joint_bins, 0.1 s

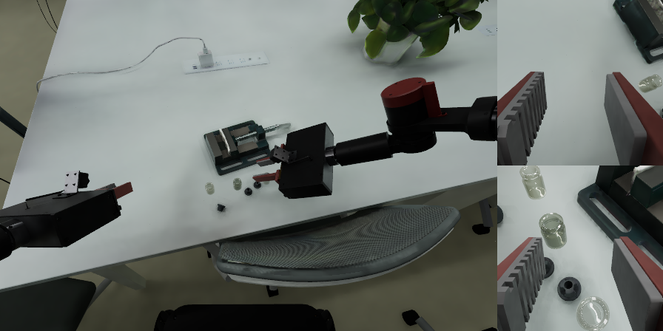R joints -6 101 -63 -44 43 -30 69, 514 -28 65, 17 76 -63, 98 -21 0, 34. L joints -82 -94 123 -137 13 85 -28, 437 250 124, 68 -28 -68, -7 -95 31, 30. Camera 249 14 533, 51 -2 -86, 0 -100 2

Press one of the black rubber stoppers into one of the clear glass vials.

128 128 128 128 128 128 128 123 125 127 130 133 127 128 127 109
